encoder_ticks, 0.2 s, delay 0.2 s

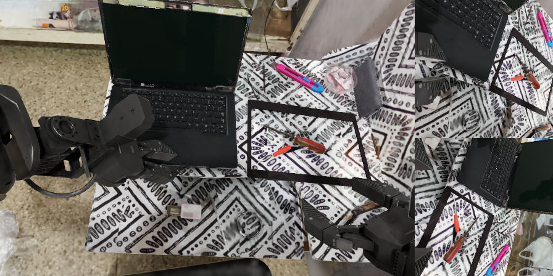R joints 71 -34 -21 -159 -38 36 -13, 252 -251 218, 68 18 -71, 26 -96 1, 108. L joints -44 56 -70 -123 44 46 -15, 346 24 161, 16 -60 -78, -97 -26 0, 25. Camera 156 29 685, 41 -15 -90, -12 -99 11
2854,1661,1814,241,1612,2457,1906,108,1549,2681,1256,647,2546,2570,1876,25

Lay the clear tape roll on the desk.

2725,1632,1979,275,1612,2532,1803,108,1552,2789,1255,620,2525,2505,1807,26
